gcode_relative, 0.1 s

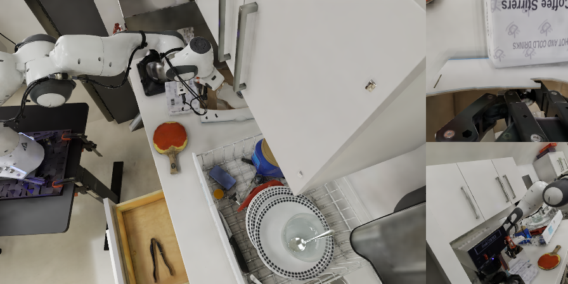R 747 227 85, -1 15 -99, -3 99 15, 27. Camera 739 -510 1071, 3 45 -89, 100 -8 -1

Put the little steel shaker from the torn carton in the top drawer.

G91 G1 X-0.2 Y0.5 Z0.1 A-0.2 B0.0 C0.0 S0.0
